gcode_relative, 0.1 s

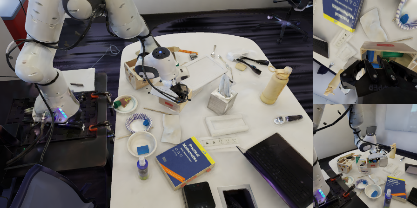R 578 -23 193, 30 2 -95, -71 68 -20, 37. Camera 353 -753 1087, 9 62 -78, 99 -14 0

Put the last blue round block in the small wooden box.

G91 G1 X1.6 Y-51.3 Z-2.7 A0.3 B0.1 C-4.7 S77.6
